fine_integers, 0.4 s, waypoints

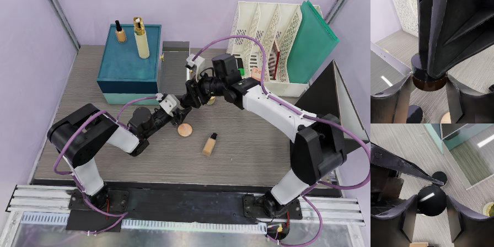R 342 6 173, 31 79 -53, 88 -45 -16, 43. L 338 15 135, 67 -74 7, -73 -67 -13, 45. Camera -128 7 834, 48 1 -88, 4 -100 1
34162,593,17311,-20232,-11131,-9894,4337,33775,1542,13532,16409,-8571,18696,4500

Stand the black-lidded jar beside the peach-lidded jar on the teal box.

33532,720,17270,-16370,-15049,-8738,0,33550,1541,13657,15362,-9493,16983,0
